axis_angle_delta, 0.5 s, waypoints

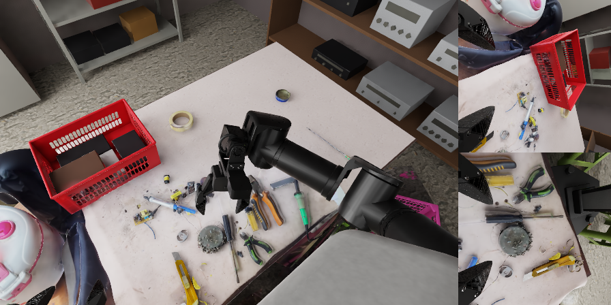R 425 -28 70, -30 30 -91, 26 94 22, 92. L 372 330 163, 77 -22 -59, -26 -96 2, 92. Camera 147 61 823, 52 -22 -83, -39 -92 0

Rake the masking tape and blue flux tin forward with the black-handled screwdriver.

right position: 0.1 -2.2 -0.9; rotation: -0.70 -0.12 0.70 5.4
